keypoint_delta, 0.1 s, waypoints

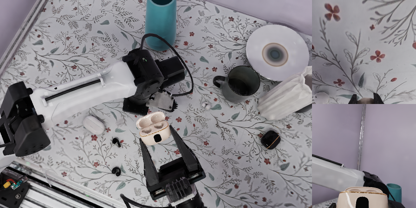R 5 460 66, -39 -39 83, 92 -9 39, 54. L -57 725 210, -16 99 4, -20 1 -98, 17. Camera 757, 0 96 27, 100 0 0

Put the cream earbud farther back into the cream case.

R499501500505498501495499498 L493472496491497506489498496
